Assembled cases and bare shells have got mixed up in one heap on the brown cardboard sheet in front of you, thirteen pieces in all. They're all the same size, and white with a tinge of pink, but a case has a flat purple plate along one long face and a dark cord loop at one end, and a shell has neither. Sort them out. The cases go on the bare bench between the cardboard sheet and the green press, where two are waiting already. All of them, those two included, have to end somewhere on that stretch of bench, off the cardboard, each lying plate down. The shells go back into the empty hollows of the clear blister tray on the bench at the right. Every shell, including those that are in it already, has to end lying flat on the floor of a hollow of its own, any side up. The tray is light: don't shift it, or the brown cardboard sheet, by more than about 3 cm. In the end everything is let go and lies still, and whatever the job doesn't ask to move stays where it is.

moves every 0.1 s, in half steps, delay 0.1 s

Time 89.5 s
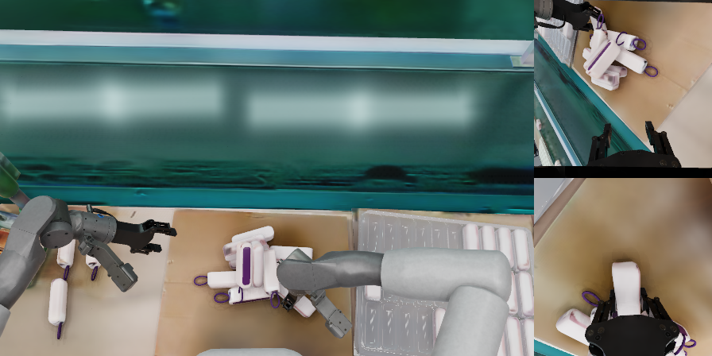C563 R522799317500600501433501426035e587691300 L447766342567573512436565460054e376704260

R508496491
R517490482
R523466483
R518448489
R510410500
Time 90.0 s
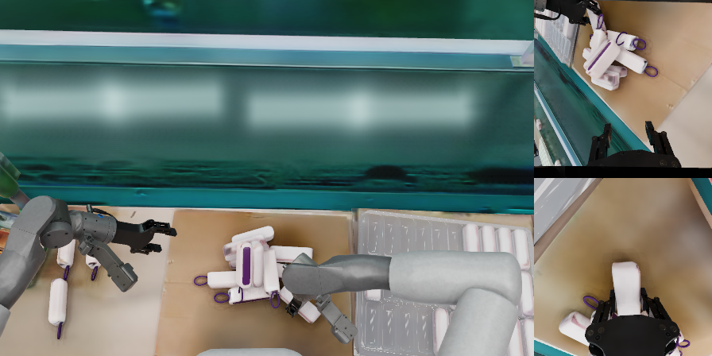C563 R524795313500600500433500426035e590688299 L447766342567573512436565460054e376704260

R503380505502502500490
R523370522504518501490
R546376528504532501490
R589408537504544499490
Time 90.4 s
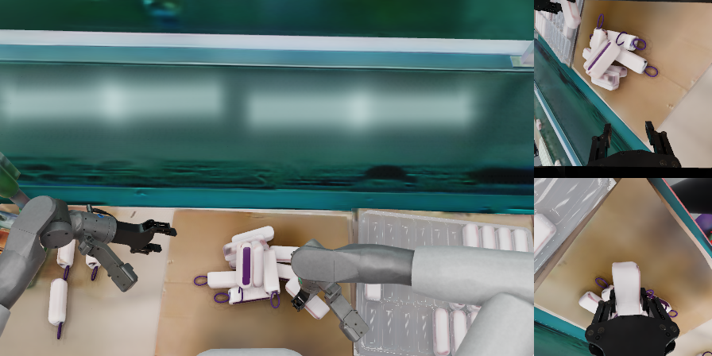C563 R528774313500600498426499433035e596675293 L447766342567573512436565460054e376704260

R617438543504550499490
R633474542502556500490
R635496542502560500490
R632526537500560500490
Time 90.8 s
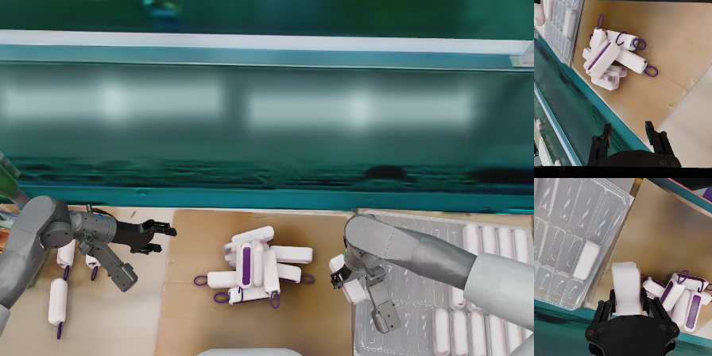C563 R551764320500600500407500463035e610669279 L447766342567573512436565460054e376704260

R626544536500556500490
R609570530500550500490
R591590525500546500490
R555582509498530502490e511550498
